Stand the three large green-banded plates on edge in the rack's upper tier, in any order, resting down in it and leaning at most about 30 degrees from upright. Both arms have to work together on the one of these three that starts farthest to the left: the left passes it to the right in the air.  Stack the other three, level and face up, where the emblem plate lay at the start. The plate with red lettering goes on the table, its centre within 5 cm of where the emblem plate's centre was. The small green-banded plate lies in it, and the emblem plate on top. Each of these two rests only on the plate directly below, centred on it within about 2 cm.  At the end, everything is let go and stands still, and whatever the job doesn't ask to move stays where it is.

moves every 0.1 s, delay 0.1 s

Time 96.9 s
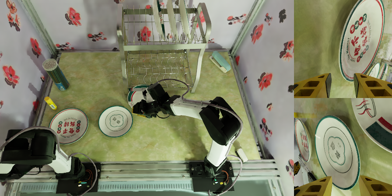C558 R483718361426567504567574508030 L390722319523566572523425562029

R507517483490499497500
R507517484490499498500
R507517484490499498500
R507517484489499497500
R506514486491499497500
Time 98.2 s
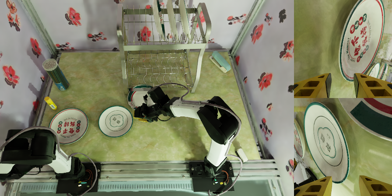C558 R484723356428569497569572501030 L390722319523566572523425562029

hold
R494503503501501501500 L497506504499499501500
R489506504502501502500 L494512508499498502500
R487511503502501502500 L495515511500497502500
R486513503503501502500 L496516513
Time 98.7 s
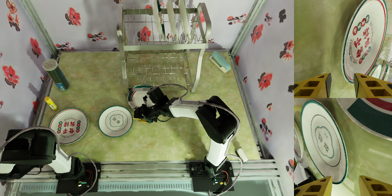C558 R483725355428570496570572500030 L389724319522567571523426563029

R489511504503501502500 L497515514501498502500
R492512503503501501500 L498513514502499501500
R496507505503501501500 L500510513503499500500
R497504506504502501500 L501508511503499499500
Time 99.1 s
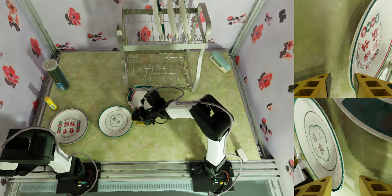C558 R481729354428569494569572500030 L391729321523568569524427564029

R497500506504502501500 L500504509503499499500
R498500506504502501500 L498500508504499500500
R494500507504502501500 L497498507503499500500
R489500508504503501500 L497498507503499501500
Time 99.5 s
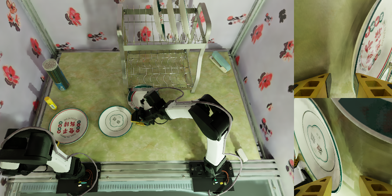C558 R481730354428569494569572500030 L392731323524568570522426564029

R486501506503502501500 L496499510503498501500
R484500507503501501500 L495499514503496501500
R486501507503501501494 L497499515502496501500
R490504507503501501494 L498499515502497501500
